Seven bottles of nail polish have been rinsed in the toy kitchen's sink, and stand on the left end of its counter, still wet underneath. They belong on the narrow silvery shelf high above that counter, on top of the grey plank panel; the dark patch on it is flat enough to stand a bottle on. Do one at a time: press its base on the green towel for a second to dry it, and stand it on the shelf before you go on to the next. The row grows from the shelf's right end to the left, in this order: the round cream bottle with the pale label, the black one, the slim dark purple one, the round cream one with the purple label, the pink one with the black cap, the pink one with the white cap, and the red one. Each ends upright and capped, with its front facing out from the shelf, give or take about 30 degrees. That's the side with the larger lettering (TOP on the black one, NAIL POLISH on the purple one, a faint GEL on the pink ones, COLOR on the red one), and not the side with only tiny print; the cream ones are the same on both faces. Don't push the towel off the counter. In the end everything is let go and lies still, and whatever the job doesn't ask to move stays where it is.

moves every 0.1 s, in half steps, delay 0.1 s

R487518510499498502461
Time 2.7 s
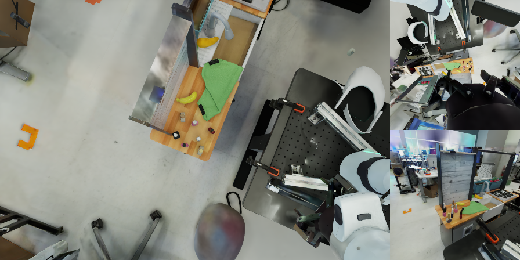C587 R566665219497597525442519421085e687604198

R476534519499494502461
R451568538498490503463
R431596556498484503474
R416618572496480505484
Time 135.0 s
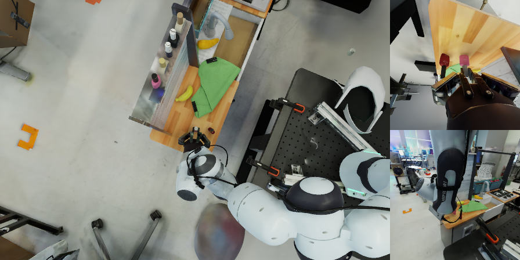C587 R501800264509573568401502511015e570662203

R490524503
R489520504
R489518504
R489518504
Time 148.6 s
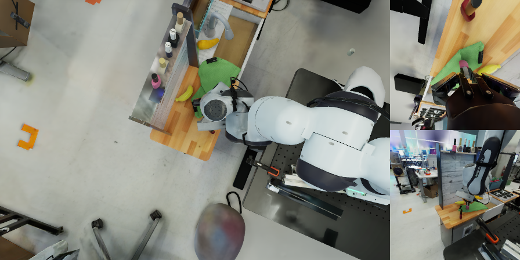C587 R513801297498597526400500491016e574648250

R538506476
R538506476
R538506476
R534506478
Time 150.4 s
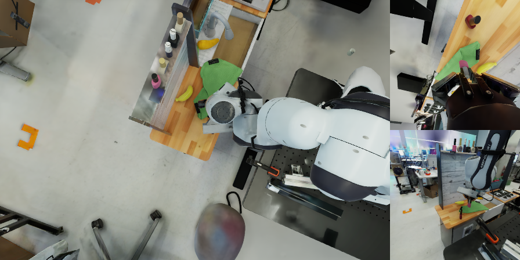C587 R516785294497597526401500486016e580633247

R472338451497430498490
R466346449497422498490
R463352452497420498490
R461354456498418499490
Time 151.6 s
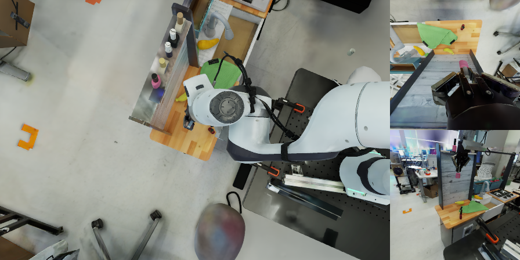C587 R492724276474596509471502404016e608604249

R460346477500442503490
R469336484500460503490
R477328488500476503490
R482334494500484503490
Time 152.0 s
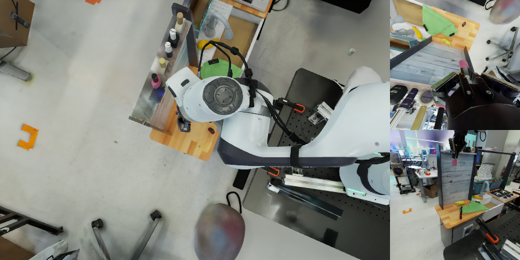C587 R487702273473596504492502400016e613600246

R485342496500490503490
R471378506499492502490
R454408515498492503490
R432450524496492502490
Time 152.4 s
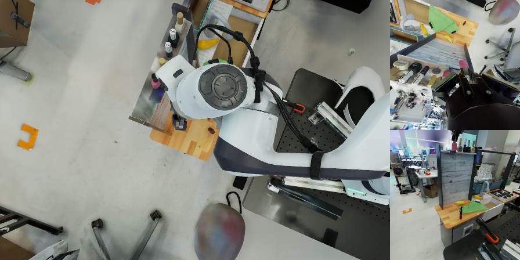C587 R484682274473596506492504400016e615598244

R414482531495490504490
R410508533496490502490
R412524534496492502490
R432526527496494502490
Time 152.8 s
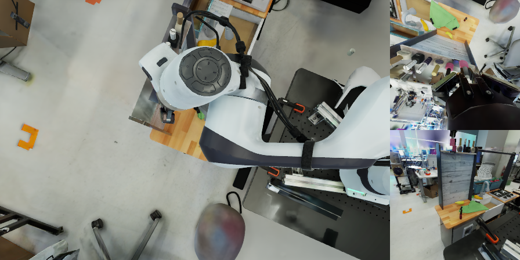C587 R476680278473596504494503400016e610602248

R450522517498494503490
R467508510
R478496506
R482488504
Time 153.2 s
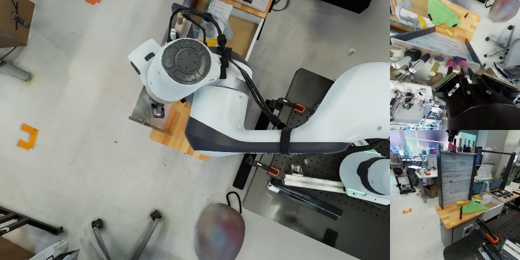C587 R471685280473596503495501400016e605607252

R486486502
R489490502
R493496502
R496502502
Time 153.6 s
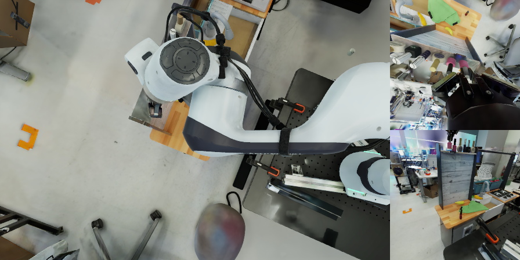C587 R470683280471596503496502400016e605607252

R499504502
hold
hold
hold
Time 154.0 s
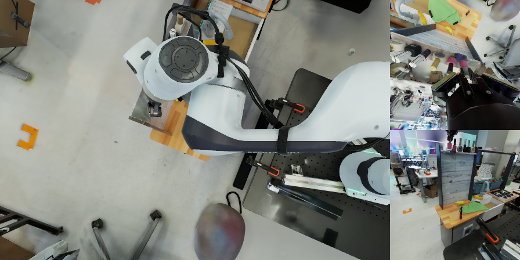C587 R470683281472596503497502400016e604608252

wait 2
R500504500
R500510500
R500516500
R500518500
R500520500
R499520502
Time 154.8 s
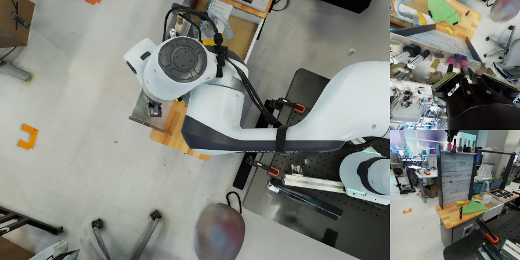C587 R470685281472596502497501400016e604608252

R499514502
R499510502
R499508502
R499508502
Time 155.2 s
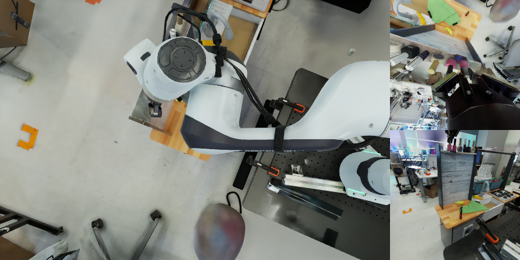C587 R470686281472596502497501400016e604609253

R499508502
R499508502
R499508502
R500508500
R503508500
R506508499
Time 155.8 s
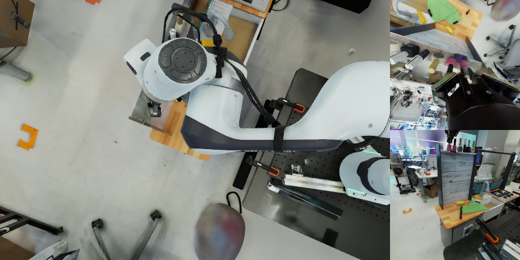C587 R469686281471596503497502400016e604609253

R506508499
R506508499
R506508499501502498514
R506508499501502498514
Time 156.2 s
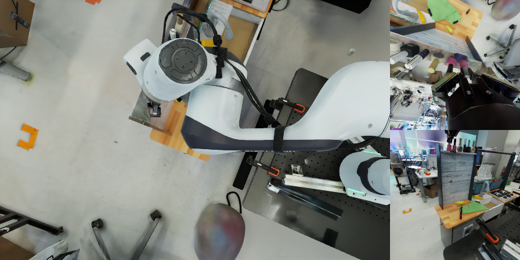C587 R469686281471596503497502400016e604609253

R506508499501502498514
R506504499500502500505
R501494498
R500490500
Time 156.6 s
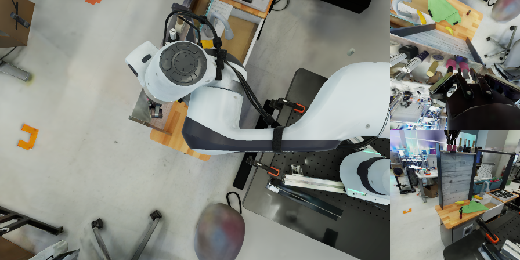C587 R469688281472596503498502400029e604609253

R500490500
R501490498
R501490498
R501492498
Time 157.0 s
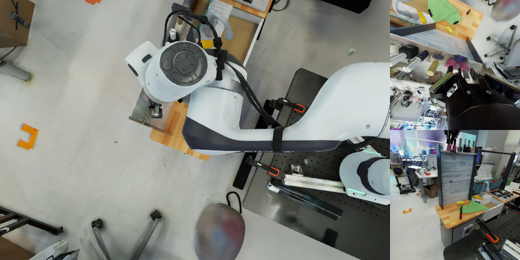C587 R469687281471596503497502400029e604608252

R503496500
R524490498
R545484496
R586482492493518500500
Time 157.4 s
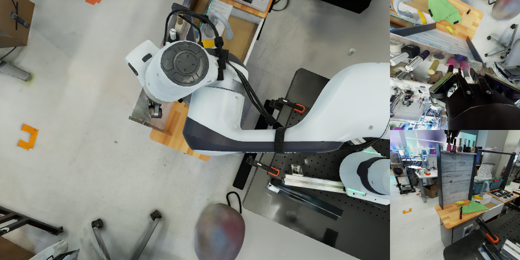C587 R470686281471596504496503400029e606606251

R618484483489534502500
R633502483485554504500
R636520482482566504500
R612560491482572504500
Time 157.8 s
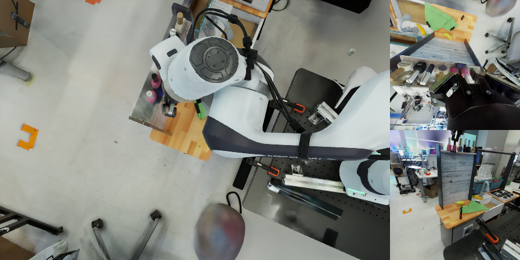C587 R484684280470595503474495403029e614600246

R586592505482576504500
R557620518481576506500
R535636524480576507500
R520642527480576507500
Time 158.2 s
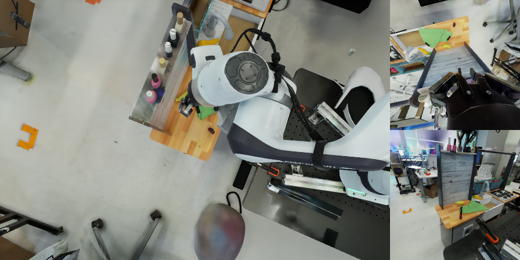C587 R495699283470595506439486422029e619597243

R510644527480576507500
R501646526478576506500
R497646528478574506500
R494646531478574506500
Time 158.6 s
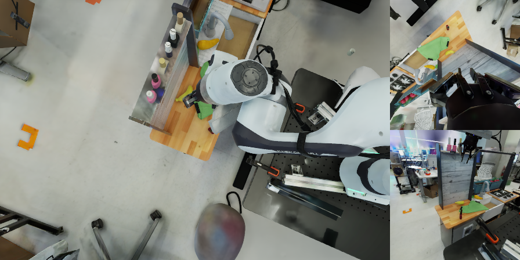C587 R499719287470595508414477454029e613601248

R493646532481574506500
R493648532481576506500
R493650532481574506500
R489650534481574506500
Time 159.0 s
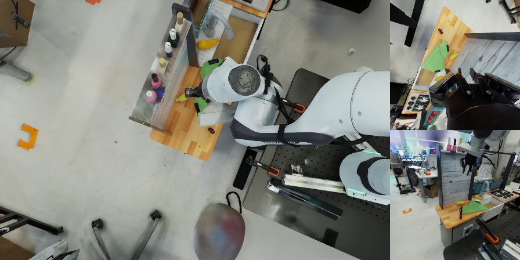C587 R501739292471595510404472493029e604609253

R485650536481574506500
R480652537480576507500
R474654535480576507500
R466664535486554505500
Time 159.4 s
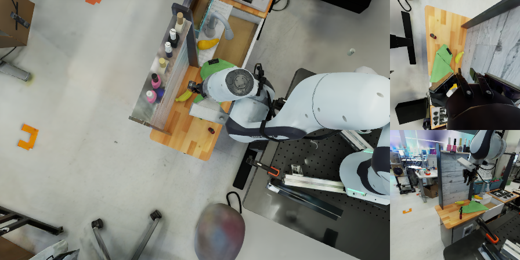C587 R502759297473596511410471533029e593620256

R462674537490534503500
R456674535496516502500
R454670535499508502500
R454650531
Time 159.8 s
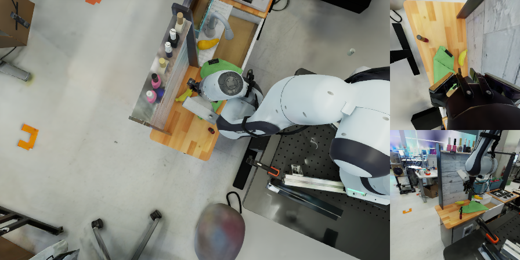C587 R500781301474596511416472546029e584636260

R456632525
R462602517
R472580511
R480554507
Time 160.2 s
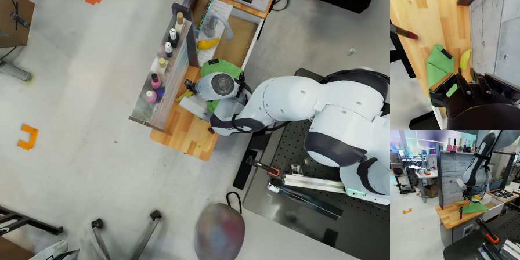C587 R497796304474596511416472547029e580650262

R485536504
R487524500
R491520498
R494518498
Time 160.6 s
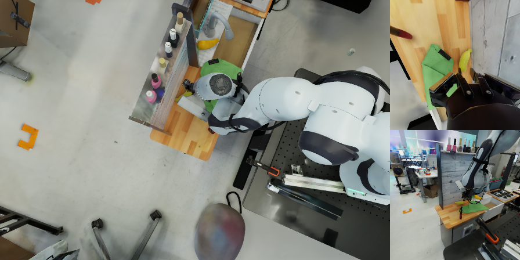C587 R495798305473596512417471548029e578654263

R498514499
R500510500
hold
hold
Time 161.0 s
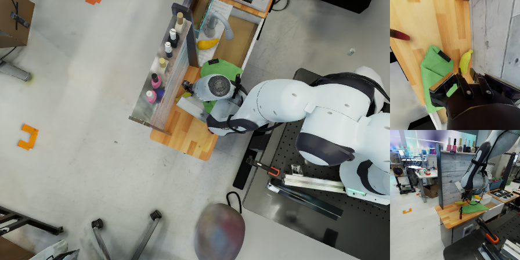C587 R494801305473596512417471548029e578656262

R503496500
R503496500
R504496498
R504496498
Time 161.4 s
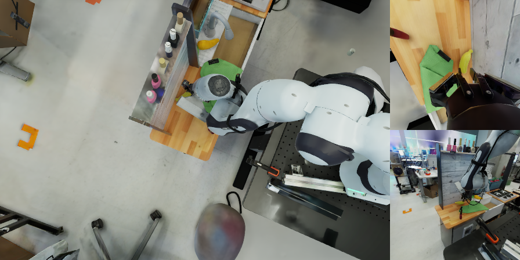C587 R494801305473596512417471547029e578657262

R504496498
R502496497
R504496498
R504496498
R504496498
R504496498
R504496498
R504496498
R504498498
R502498497
hold
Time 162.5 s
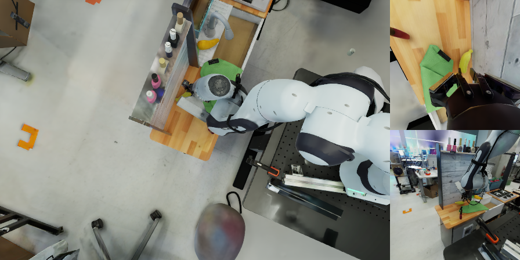C587 R495800305473596512417471547029e578656262

hold
hold
hold
hold
R493512502500500500516
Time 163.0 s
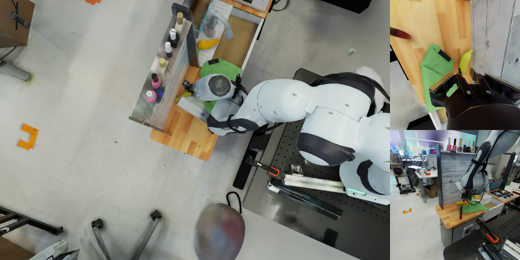C587 R495800305473596512417471547029e578656262

R489522504500500500516
R485532506499500502514
R482544507499500502505
R478552509
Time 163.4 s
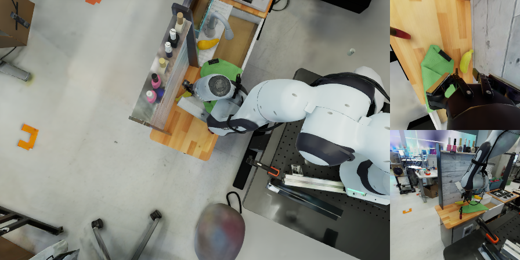C587 R495801304474596512417471547045e578657262

R476556509
R474556511
R473554510
R476548509
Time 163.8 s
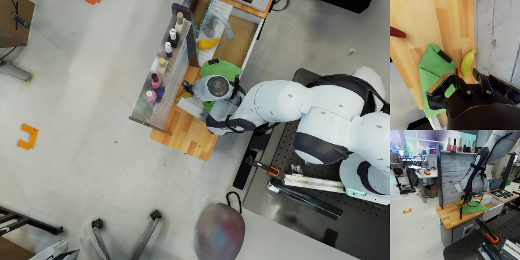C587 R494807305474596512416472547046e577662263

R478542506
R481532506
R482526504
R482520504
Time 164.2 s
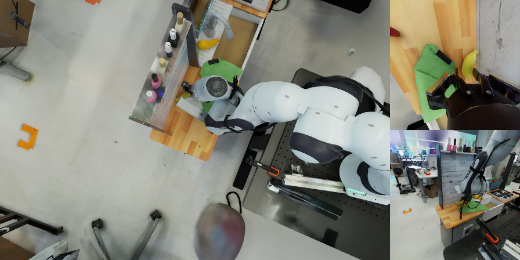C587 R493810305474596512417471547046e577666263

R483518502
R486516502
R486518502
R488516503
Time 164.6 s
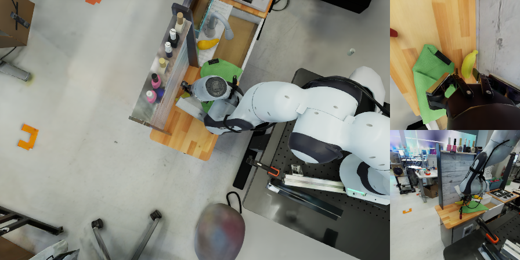C587 R493810305473596511417471547046e577667263

R490512503
R493506502
R496502502
hold
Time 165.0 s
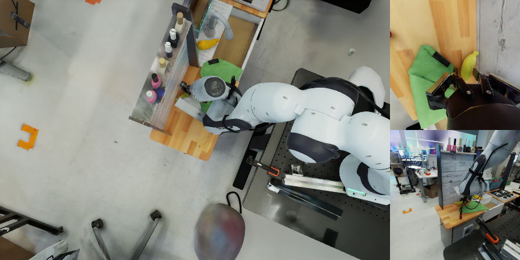C587 R491812306473596512417471547046e577669263

R502496501
R503496500
R504496498
R504496498
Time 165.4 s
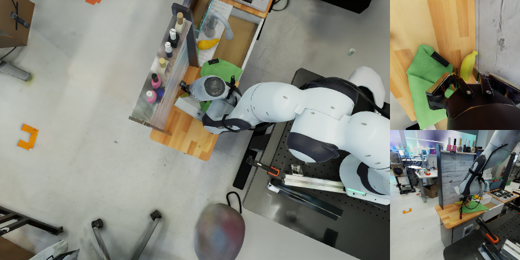C587 R491812306473595511417470547046e577670263

R504496498
R504496498
R504496498
R504496498
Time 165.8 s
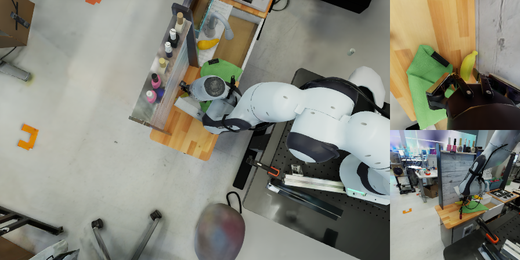C587 R491812306473595511417470547046e577670263

R504496498
R504496498
R504496498
R504496498
R504496498
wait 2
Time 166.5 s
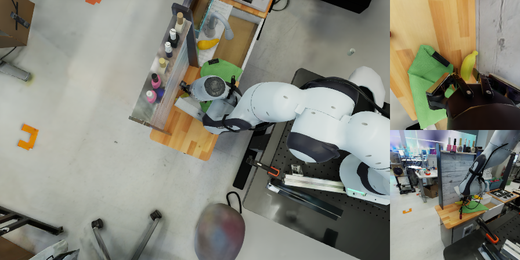C587 R491812306473596511417471547046e577669263

R500500500500500500460
R500502500500500500460
R499502502500500500460
R499502502500500500467
